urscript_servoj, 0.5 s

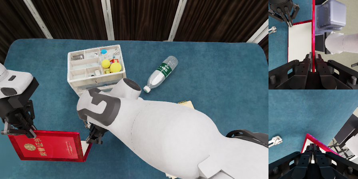R joints 18 26 17 -128 54 132 27, 335 144 66, -45 53 -71, -89 -24 38, 2. L joints 29 -11 -19 -131 -9 88 57, 334 274 287, -51 -20 -84, -86 2 52, 5. Camera 246 -29 857, 36 -1 -93, -1 -100 1
servoj([0.3221, 0.4584, 0.2907, -2.2298, 0.9497, 2.3105, 0.4724]) # right
rq_move(250) # right
servoj([0.4990, -0.1977, -0.3291, -2.2922, -0.1565, 1.5352, 0.9870]) # left
rq_move(239) # left

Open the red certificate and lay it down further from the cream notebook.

servoj([0.3117, 0.4328, 0.2925, -2.2396, 0.9428, 2.2925, 0.4779]) # right
rq_move(254) # right
servoj([0.5150, -0.2191, -0.3290, -2.3032, -0.1833, 1.5250, 1.0221]) # left
rq_move(255) # left
